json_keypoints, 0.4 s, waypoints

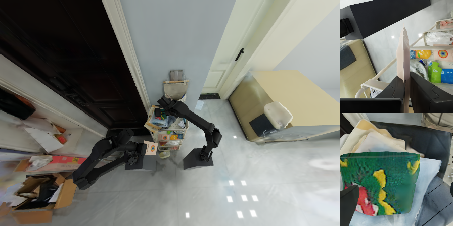R 297 15 479, 53 24 -82, 20 -97 -16, 85. L 36 158 453, 8 -60 -79, 29 77 -56, 2. Camera -107 -1 1094, 53 -2 -85, -4 -100 0
{"right": {"points": [234.0, -14.0, 576.7, 286.5, 66.2, 487.3, 307.6, -35.7, 470.4]}, "left": {"points": [27.0, 230.4, 547.9, 39.5, 166.3, 446.7, 33.3, 149.4, 458.9]}}

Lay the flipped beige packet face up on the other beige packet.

{"right": {"points": [191.9, -21.6, 596.0, 243.0, 81.8, 533.4, 287.8, -10.6, 507.2]}, "left": {"points": [27.0, 230.4, 548.1, 39.2, 165.6, 447.3, 33.5, 150.1, 458.6]}}
